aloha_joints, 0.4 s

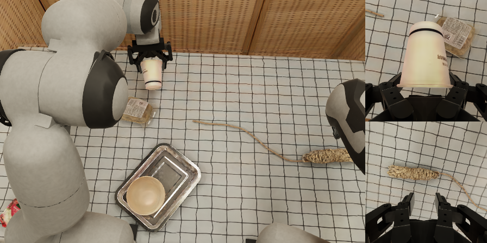R joints -18 -27 -3 -156 -2 129 101, 346 -382 220, 0 0 -100, -25 97 0, 35. L joints -1 26 -4 -108 -3 117 118, 553 188 110, -29 -6 -95, -24 97 2, 68. Camera -5 20 1025, 38 4 -92, 12 -99 0
[-0.014, 0.449, -0.068, -1.889, -0.056, 2.043, 2.061, 0.79, -0.311, -0.466, -0.049, -2.720, -0.027, 2.257, 1.756, 0.41]

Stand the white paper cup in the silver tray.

[-0.098, -0.079, -0.094, -2.489, 0.107, 2.474, 1.468, 0.80, -0.311, -0.466, -0.049, -2.720, -0.027, 2.257, 1.756, 0.41]
